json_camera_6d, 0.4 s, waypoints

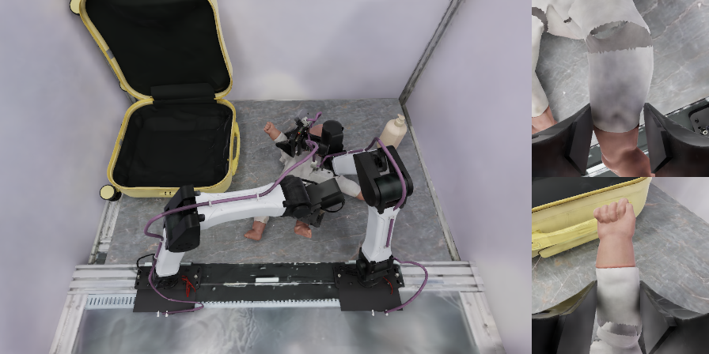R 56 -133 1019, -88 -35 33, 47 -76 44, 42. L 123 113 870, 25 6 97, 90 35 -26, 47. Camera 937, -1 -50 -86
{"right": {"position": [0.056, -0.133, 1.019], "rotation": [-0.093, -0.542, -0.835, 0.471, -0.763, 0.443], "gripper": 0.042}, "left": {"position": [0.123, 0.113, 0.870], "rotation": [0.350, -0.936, -0.036, 0.902, 0.347, -0.257], "gripper": 0.047}}

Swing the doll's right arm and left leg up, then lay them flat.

{"right": {"position": [0.071, -0.132, 1.005], "rotation": [0.029, -0.483, -0.875, 0.468, -0.767, 0.439], "gripper": 0.027}, "left": {"position": [0.139, 0.071, 0.879], "rotation": [0.337, -0.940, -0.051, 0.898, 0.337, -0.282], "gripper": 0.029}}
